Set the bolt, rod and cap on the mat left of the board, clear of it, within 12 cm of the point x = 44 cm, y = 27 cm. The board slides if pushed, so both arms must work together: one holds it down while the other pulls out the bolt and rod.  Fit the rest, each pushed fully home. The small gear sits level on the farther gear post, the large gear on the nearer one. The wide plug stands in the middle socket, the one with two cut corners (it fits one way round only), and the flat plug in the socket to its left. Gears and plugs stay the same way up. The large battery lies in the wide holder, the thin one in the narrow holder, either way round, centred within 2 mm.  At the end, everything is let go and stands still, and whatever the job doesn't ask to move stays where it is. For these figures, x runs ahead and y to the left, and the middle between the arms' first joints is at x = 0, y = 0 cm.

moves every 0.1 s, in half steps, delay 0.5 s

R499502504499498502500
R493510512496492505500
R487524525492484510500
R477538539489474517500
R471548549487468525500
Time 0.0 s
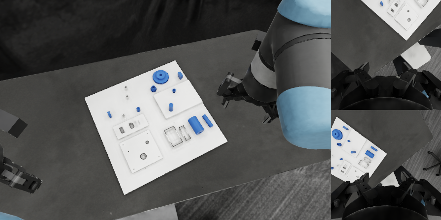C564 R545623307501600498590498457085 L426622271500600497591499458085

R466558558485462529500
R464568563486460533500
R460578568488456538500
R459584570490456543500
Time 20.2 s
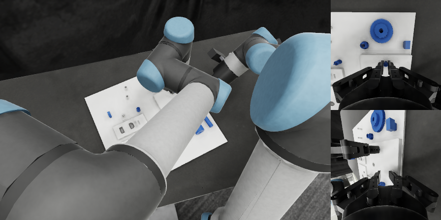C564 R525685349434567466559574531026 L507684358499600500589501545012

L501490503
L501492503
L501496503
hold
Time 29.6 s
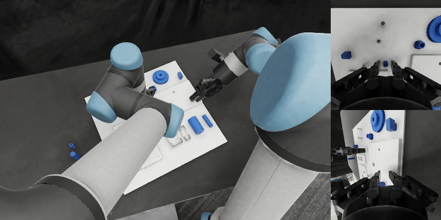C564 R525685349434567466559574531026 L475689341500600500589500545021

L500478500501500498488
L501468503
L501462503
L500462504
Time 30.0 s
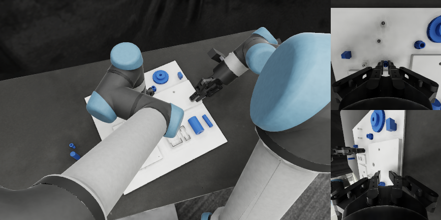C564 R525685349434567466559574531026 L475689341500600500589500545012

L501460503
L500468504
L500468504
L500468504
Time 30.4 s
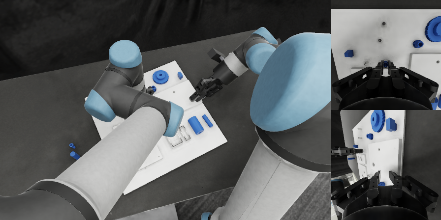C564 R525685349434567466559574531026 L475685341500600500589500545012

L501460503
L501460503
L501460503
L501468503
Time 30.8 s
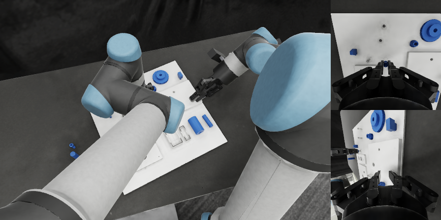C564 R525685349434567466559574531026 L475681341500600500589500545012

L501480503
L501490503
L500494504
L500494504
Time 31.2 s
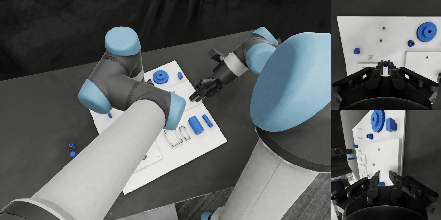C564 R525685349434567466559574531026 L475675341500600500589500545012

L499494502
hold
hold
L460510494
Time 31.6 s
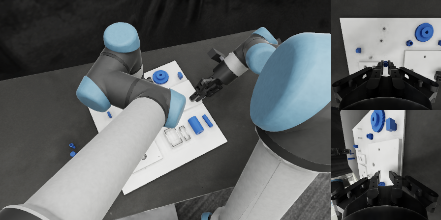C564 R525685349434567466559574531026 L475673341500600500589500545012

L366534470
L261560427
L207572381
L309546410
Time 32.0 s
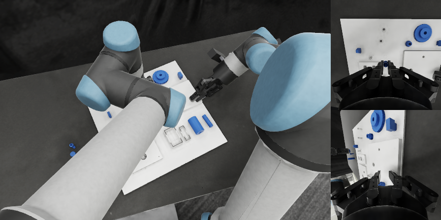C564 R525685349434567466559574531026 L475672341500600500589500545012

L349538406
L398528424
L417524437
L480506484
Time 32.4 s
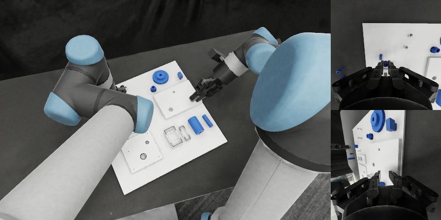C564 R525685349434567466559574531026 L439681330500600500589500545012

hold
hold
hold
L501504498
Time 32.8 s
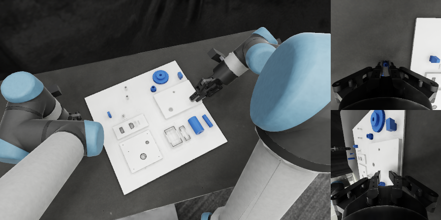C564 R525685349434567466559574531026 L417687316500600500589499546012

L501508498
L500514500
L500520500
L501520498
L501518498
L501514498
L501512498
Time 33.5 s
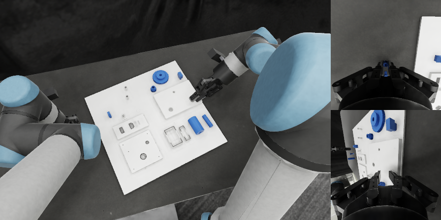C564 R525685349434567466559574531026 L417687316500600501589499545012

L501506498
L501504498
L501504498499500502514
L501504498
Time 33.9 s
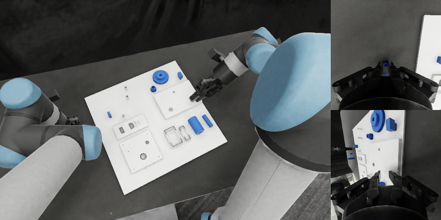C564 R525685349434567466559574531026 L417690316500600501589499545012

L501502498499500502511
hold
hold
hold
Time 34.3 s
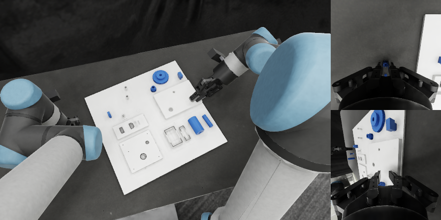C564 R525685349434567466559574531026 L417691316500600501589499545012

L500488500
L500476500
L499466502
L499464502
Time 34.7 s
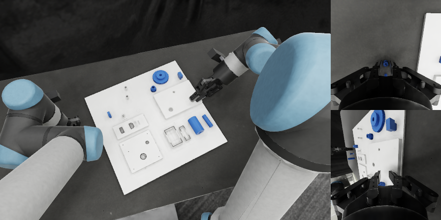C564 R525685349434567466559574531026 L417691316500600500589500545023

L499468504
L499478504
L500488504
L499494502
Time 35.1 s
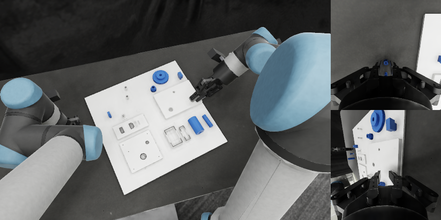C564 R525685349434567466559574531026 L417688315499600500589501545023

L499494502
L499494502
L499494502
L499496502
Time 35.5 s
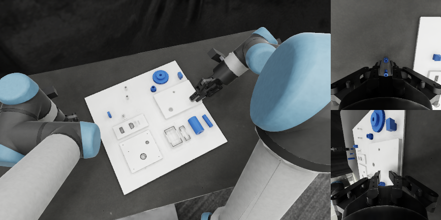C564 R525685349434567466559574531026 L417685315499600500589501545023

hold
hold
L536496530500502500500
L622488592501504498500
L707482634501506498500
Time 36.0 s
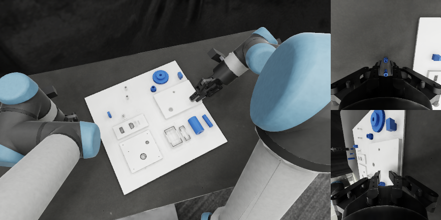C564 R525685349434567466559574531026 L417684315499600500589500545023

L701486613
L612496554
L530502511
L501504498
L501504498
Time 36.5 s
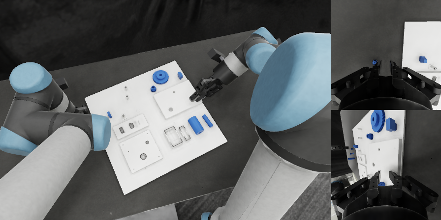C564 R525685349434567466559574531026 L441681332500600501590499543023

L501506498
L500506500
L500504500
hold
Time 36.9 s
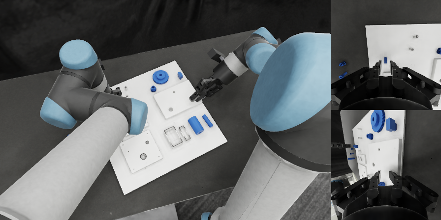C564 R525685349434567466559574531026 L450681336500600501590499543023

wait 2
L500514500
L500536500
L501546498500498500500
L499530497
L499510497
hold
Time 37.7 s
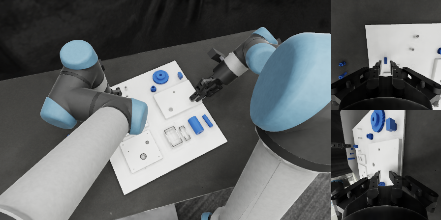C564 R525685349434567466559574531026 L450681336500600501590499543023

hold
hold
L500500500500500500477
L500500500500500500477
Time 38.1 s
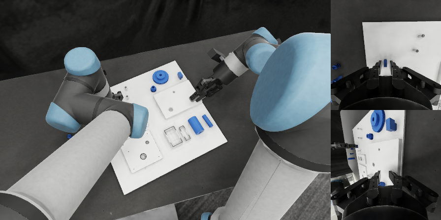C564 R525685349434567466559574531026 L450687336500600501590499544023

L500500500500500500478
L500500500500500500492
L500500500500500500491
L500500500500500500491
L500492500
